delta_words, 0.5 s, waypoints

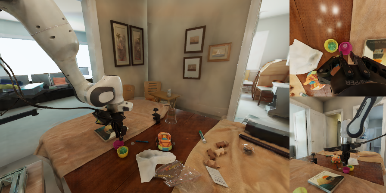R -148 405 550, 2 100 1, -69 1 72, 33. Camera 476, 0 29 96, 100 1 0

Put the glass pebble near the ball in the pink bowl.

R left 10 up 7 near 7 tipnear 1 tipleft 2 open 1
